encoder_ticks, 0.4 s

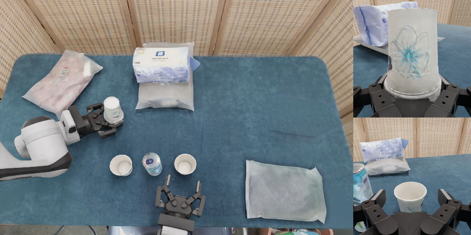R joints 5 16 56 -166 -110 94 125, 333 -49 112, 95 -15 -26, -16 -99 1, 85. L joints 43 41 -27 -125 -90 126 116, 575 212 43, 52 -80 -29, -83 -55 4, 70. Camera 245 -20 862, 37 0 -93, 5 -100 1
2106,2228,2680,162,794,3122,3471,85,2540,2518,1738,628,1019,3479,3367,70

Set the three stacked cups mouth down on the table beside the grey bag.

2124,2228,2665,162,795,3122,3471,85,2534,2571,1741,665,1020,3476,3409,70
